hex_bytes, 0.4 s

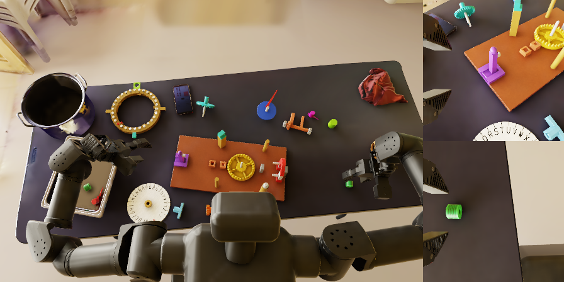R 562 1281 364, 0 100 1, -100 0 4, 58. L -288 1170 448, 44 83 34, -57 55 -61, 60. Camera 1351, -2 92 39, 100 2 0

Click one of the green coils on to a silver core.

8057E798E80280F83E745800800800800800800706
